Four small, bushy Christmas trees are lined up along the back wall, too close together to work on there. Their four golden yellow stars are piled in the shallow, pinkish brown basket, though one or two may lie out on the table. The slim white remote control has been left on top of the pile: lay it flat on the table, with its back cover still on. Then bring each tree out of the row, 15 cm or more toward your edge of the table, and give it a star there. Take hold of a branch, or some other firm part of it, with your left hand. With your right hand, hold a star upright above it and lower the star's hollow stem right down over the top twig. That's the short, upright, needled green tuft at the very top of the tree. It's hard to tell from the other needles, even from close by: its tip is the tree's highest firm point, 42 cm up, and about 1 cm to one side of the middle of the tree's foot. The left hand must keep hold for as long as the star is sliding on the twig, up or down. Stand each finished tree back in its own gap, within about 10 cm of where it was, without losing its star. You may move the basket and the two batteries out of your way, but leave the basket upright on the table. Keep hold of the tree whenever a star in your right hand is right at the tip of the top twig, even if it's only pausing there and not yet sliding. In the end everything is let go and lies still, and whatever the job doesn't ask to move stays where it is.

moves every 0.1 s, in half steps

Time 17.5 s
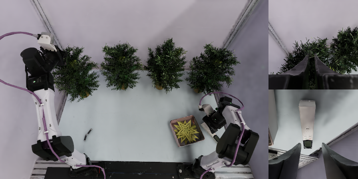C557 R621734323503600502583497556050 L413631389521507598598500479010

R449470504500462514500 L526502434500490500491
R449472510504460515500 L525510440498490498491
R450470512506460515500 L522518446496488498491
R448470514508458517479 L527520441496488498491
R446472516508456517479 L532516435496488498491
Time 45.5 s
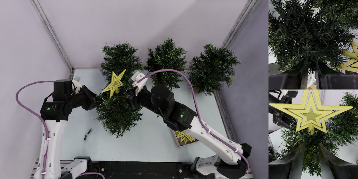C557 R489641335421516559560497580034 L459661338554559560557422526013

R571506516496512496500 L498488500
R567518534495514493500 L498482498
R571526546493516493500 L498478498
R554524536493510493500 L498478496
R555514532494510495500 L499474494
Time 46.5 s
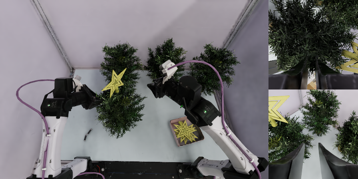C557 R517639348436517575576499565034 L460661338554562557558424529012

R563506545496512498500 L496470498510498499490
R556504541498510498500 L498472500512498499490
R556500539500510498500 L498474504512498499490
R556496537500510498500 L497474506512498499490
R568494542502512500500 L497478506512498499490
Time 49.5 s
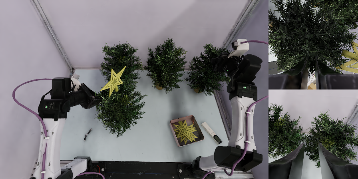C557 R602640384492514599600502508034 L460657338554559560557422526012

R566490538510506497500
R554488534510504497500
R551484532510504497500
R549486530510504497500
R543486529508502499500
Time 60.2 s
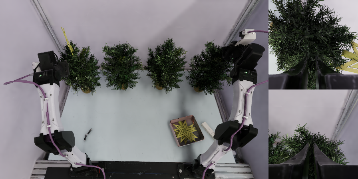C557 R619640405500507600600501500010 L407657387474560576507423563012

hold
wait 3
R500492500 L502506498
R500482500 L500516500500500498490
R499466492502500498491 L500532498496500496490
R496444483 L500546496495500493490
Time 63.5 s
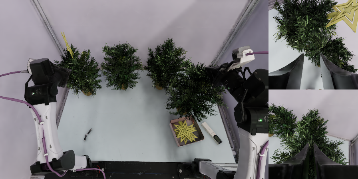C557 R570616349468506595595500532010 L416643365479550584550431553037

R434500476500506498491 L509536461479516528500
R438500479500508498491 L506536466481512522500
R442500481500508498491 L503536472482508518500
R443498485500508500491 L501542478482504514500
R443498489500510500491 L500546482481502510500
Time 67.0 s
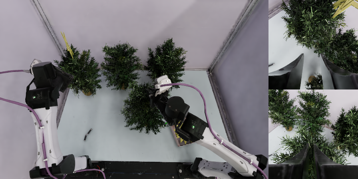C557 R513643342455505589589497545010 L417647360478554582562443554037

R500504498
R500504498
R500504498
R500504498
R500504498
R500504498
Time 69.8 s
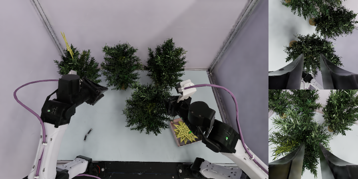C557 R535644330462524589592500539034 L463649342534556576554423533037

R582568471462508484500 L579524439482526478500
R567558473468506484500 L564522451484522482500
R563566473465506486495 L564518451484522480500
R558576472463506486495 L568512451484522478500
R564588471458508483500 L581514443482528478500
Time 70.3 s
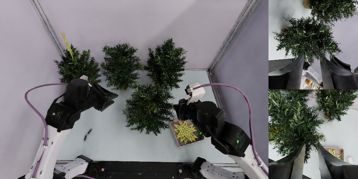C557 R547652326468539587594503533030 L476650333550556566550419531037

R563604473454510483500 L583512443482528478500
R556616472450508480500 L576512450484526478500
R547618473450506482500 L569514458484524480500
R545618477450506482500 L554514468488518485500
R543614477451508484500 L541510475489514487500
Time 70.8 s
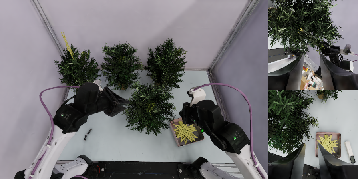C557 R556668324478559578597503525030 L489649326565553554545416529037

R541612476451508484500 L532512482491512491500
R541612476451506486500 L522516486491508495500
R543612479451506486500 L515518488492506497500
R543612479451506486500 L511520491492506499500
R543610475451504486500 L509522491492506501500
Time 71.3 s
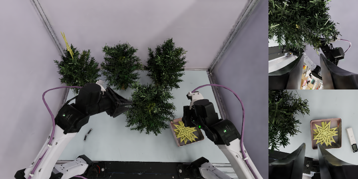C557 R564685323486575565599504516030 L491648325568551552542414529037

R543608473451502486500 L509522493492504501500
R546608469451502488500 L507522493494504501500
R535580472461500489500 L507522493494504501500
R534574470463498492500 L505514494
R536576470463498492500 L502502496
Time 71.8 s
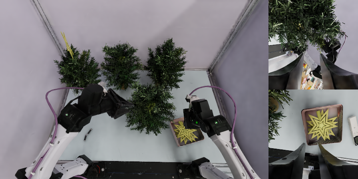C557 R570701321493587549599502511030 L492652324569554549544416531037

R544590467457502491500 L500496498
R538574470463500492500
R531562473468498494500
R525550477472496497500
R527552477472498497500
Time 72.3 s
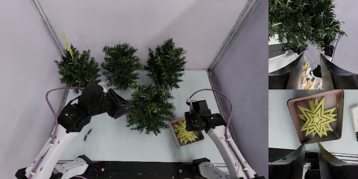C557 R576713319497594535600500507030 L493651324569553549543415531037

R525550477472498497500
R521542476474498497500
R517534476478496498500
R513526475480496498500
R513526475480496500500
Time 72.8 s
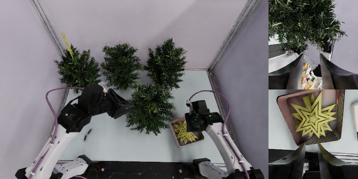C557 R578718318499596529600499506030 L493651324569553549543415531037

R515526476480498500500
R517528476478498499500
R515530474478498499500
R511524473480496500500
R509518475482496500500
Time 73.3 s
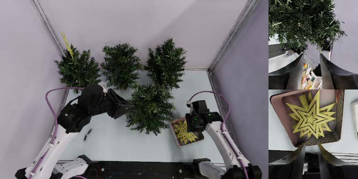C557 R580721318500596526600499505030 L493651324569553549543415531037

R507512475482496500500
R507512475484496500500
R507512475484496500500
R507510475484496500500
R505510474484498500500
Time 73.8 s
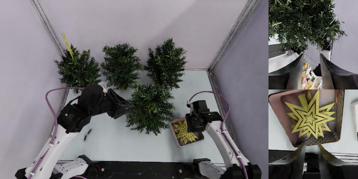C557 R580721318499597524600499506030 L493651324569553549543415531037

R503508476486498500500
R502504482490498499500
R501500488
R501500494
hold
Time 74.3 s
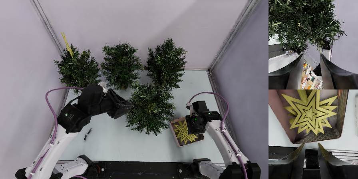C557 R581722315499598519600499507030 L493651324569553549543415531037

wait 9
R499502510504498502500 L507502505
R498506516506494503500 L515506508
R494516534515482508500 L532516520500502500500
R488526549521472512500 L549526530
R483534562528462517500 L556538541500502502500
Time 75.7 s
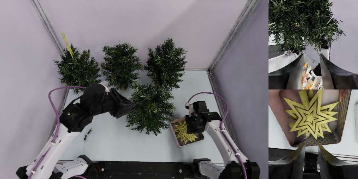C557 R580725318496597523599501513030 L496651325571551548543414529037

R479536576532456518500 L557548545
R472538587532458518500 L546546539
R467540593530462516500 L535536530
R463546594525472513500 L524526521
R462550590521482510500 L516522516
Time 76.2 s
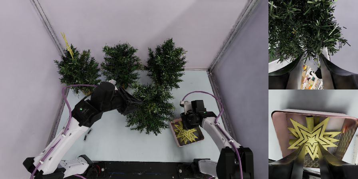C557 R577735330484594530595506531030 L502655329571551548543414528037

R465548577517488508500 L513524514
R467544563515490506500 L511526511496500504500
R472532547513494506500 L509528511495500506500
R476524537511496505500 L509530509495500506500
R481526522506498505500 L509528509495500506463
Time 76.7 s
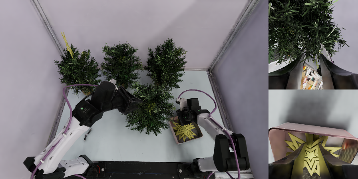C557 R574740340481591537593506535030 L503656330571551548543414528030

R487528511 L507524507496500504463
R490528499 L506516505498500504477
R493528491494498501500 L504514502498500504492
R493528487492498499500 L502514502498500504493
R494528485492498499500 L502514500498500504493
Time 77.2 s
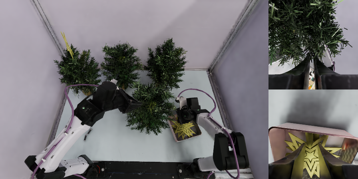C557 R573740342480589540593506535030 L504656331571551548543414528007

R494528483490498499500 L502514500
R496528483490498499500 L500512500
R496528481490498499500 L500512500
R496528483490498499500 L500512500
R496528483490498499470 L498512500
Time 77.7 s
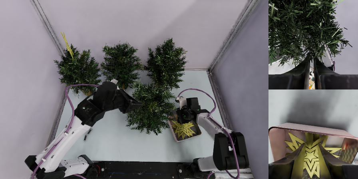C557 R573740342479589540593506536025 L504656331571551548542414528007

R496528481490498499470 L498512500
R496530479490498499480 L498512500
R498528480490500497486 L498512500
R498528480490500497486 L498512500
R500528480490500497486 L498512500
R501522478488500497490 L498512500
R501514478488500497490 L498512500
R500494480488498497490 L498512500
R502472480490498497490 L498512500
R509450493492490497490 L498512500
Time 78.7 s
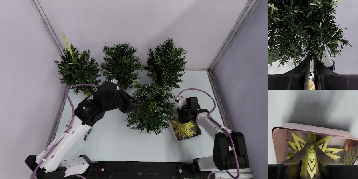C557 R572740341479590537593507536014 L504656331571551548542414528006

R515430508496482496490 L498512500
R526416539506468497490 L498512500
R534414558512456497490 L496512500
R541428565514448500490 L496512500
R541440565514440500490 L496512500
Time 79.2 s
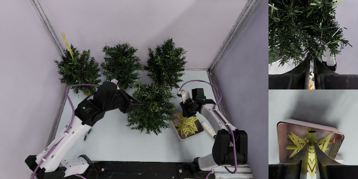C557 R579729349476591534586503551014 L504656331572551548542414528006

R539456565516436502490 L496512500
R538466569518434504490 L496512500
R539488567517432506490 L496512500
R539506565517432508490 L496512500
R526528555513432510490 L496512500
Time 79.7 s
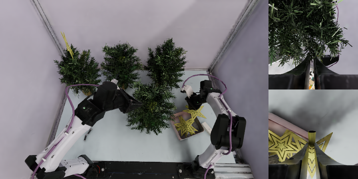C557 R589730361465589528564501577014 L504656331572551548542414528006

R513538546511436509490 L496512500
R503540529509448507490 L496512500
R497556508501458506490 L496510498
R494556497498468504490 L496512500
R495570493494472503490 L496512500
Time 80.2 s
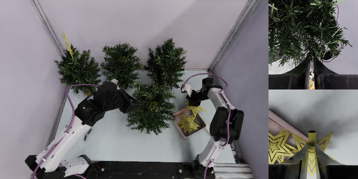C557 R590731368454585525543496590014 L504656331572551548542414528006

R495578491490476501490 L496510500
R502578486488482499490 L496510498
R502584482486486496490 L496510500
R502590478484488496490 L496512500
R503596476482488496490 L496512500
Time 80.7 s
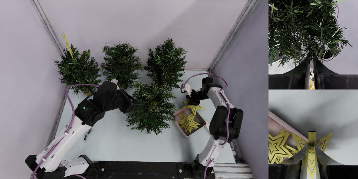C557 R589731370450583525538495592014 L504656331572551548542414528006

R503600476483488494490 L496512500
R503598476485490494490 L496512500
R505600476485490494490 L496510500
R505604476483490494490 L496512500
R507600477485492492490 L496510500
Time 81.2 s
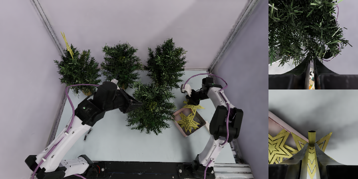C557 R588731370449582525536494593014 L504656331572551548542414528006

R507600477483492492490 L496512500
R507602475483492492490 L496512500
R509600475481492492490 L496512500
R509600473481492492490 L496510500
R509600473481492490490 L496512500
R510602469479492492490 L496512500
R509602471479494492490 L496510500
R509602471481494490490 L496510498
R510604469479494492490 L496512500
R509602471479494490490 L496510500
R509600471481494490490 L496510500
R509600471479494490490 L496512500
R500500500500500500490 L500500500500500500495
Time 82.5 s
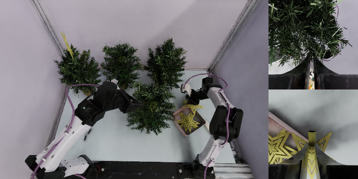C557 R588731371448582526536493593014 L504656331572551548542414528006

hold
R499502494
R503510492
R503510492
R505508494
R507508495
R518506500
R528504505494498499490
R545504513496496500490
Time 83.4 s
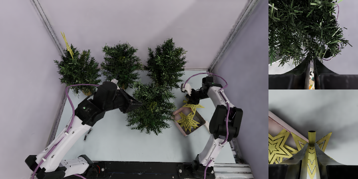C557 R588731372448582525535494593014 L505656331572550548542414528006

R558504517498494502490
R571506516500492502490
R573506514500490504490
R571508512498488504490
R569508512497486506490
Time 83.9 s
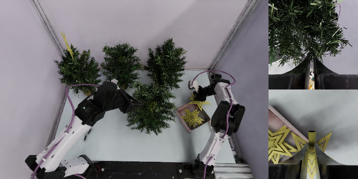C557 R601731378447581525533493594014 L505656331572550548542414528006

R559514509497486506490
R552520504497486506490
R537532496497488506490
R525544493498490504490
R517556490496492502490
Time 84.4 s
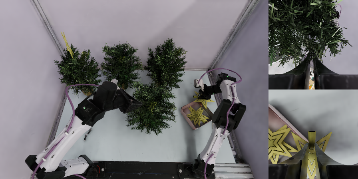C557 R608731381442578524530493595014 L505656331572550548542414528006

R517566490496494500490
R517572490494494497490
R517572490494494497490
R515578492493494495490
R515584492493494495490
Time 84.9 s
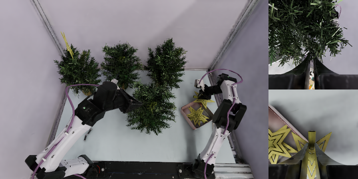C557 R608731381441576525529492595014 L505656331572550548542414528006

R515590492493494495490
R515594492493494495490
R515596492493494493490
R517600492491494491490
R517600490489496491490
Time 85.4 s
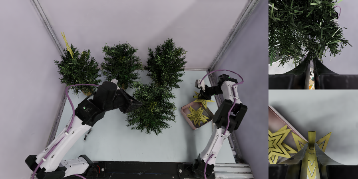C557 R608731381439575526530491595014 L505656331572550548542414528006

R519600490489494491490
R519600490489494491490
R519600490489494491490
R517600490489494491490
R517600490489494489490
R519600490487494488490
R519600490487494488490
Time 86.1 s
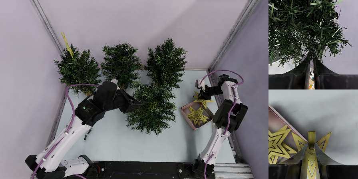C557 R608731381439574527530491595014 L505656331572550548542414528006

R519600490487494488490
R519600490487494488490
R519600490487494488490
R519600490487494488490
R519600490487494488490
R500500500500500500490
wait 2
R502506498
R502500498
R502494498
R502476498
R504458500
R504440502
R500426500
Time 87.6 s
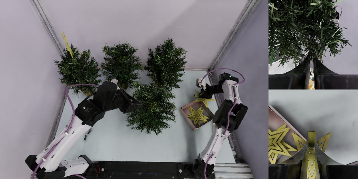C557 R609728382440576527530490595014 L505656331572550548542414528006

R494430495
R493444491
R491462489
R491472491
R493478493
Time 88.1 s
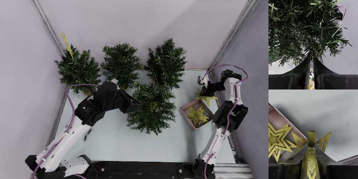C557 R609722382441576527530490595014 L505656331572550548542414528006

R494478495
R494478497
R494478499
R496478500
R496484500
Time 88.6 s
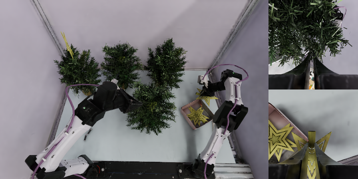C557 R609721381440576526530491595014 L505656331572550548542414528006

R496488500
R496492500
R496492502
R498492502
R498492502
R498492502
R498492502
R498492502
R498494502
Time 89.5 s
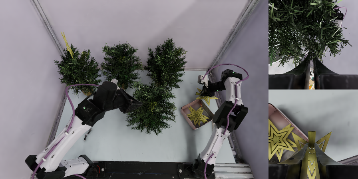C557 R609720381440575526530491595014 L505656331572550548542414528006

R498494502
R500494502
R500494502
R500496502
R500496500
R500496500
R500496500
R500496500
hold
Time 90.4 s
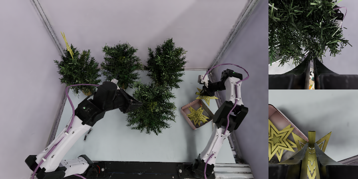C557 R609720381440575527530491595014 L505656331572550548542414528006

hold
hold
hold
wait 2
R495500491
R490496483498498500490
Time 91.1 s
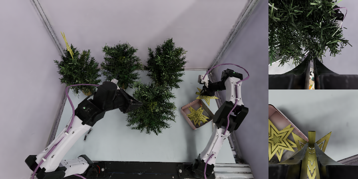C557 R608719381440575527530491595014 L505656331572550548542414528006

R473488459496494500490
R460482441494490499490
R462486443494490499490
R460488441496488500490
R459498435494488499490
